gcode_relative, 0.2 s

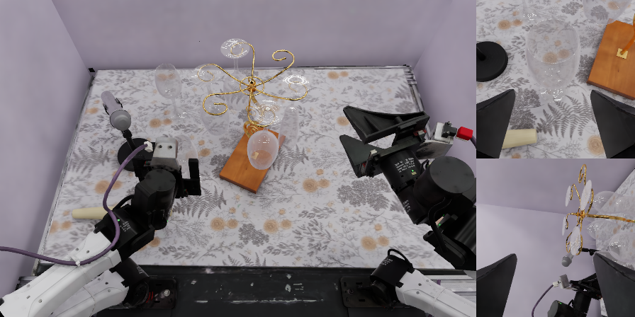R 210 -165 414, 96 29 0, 5 -16 -99, 89. L 256 195 184, 94 -8 -33, -8 -100 1, 89. Camera -169 26 934, 52 2 -86, 0 -100 -3

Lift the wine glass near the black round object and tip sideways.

T1 G91 G1 X0.0 Y0.0 Z0.0 A0.0 B0.0 C0.0 S89.8
T2 G91 G1 X23.4 Y-6.0 Z-1.5 A-1.6 B-2.3 C-1.2 S89.8
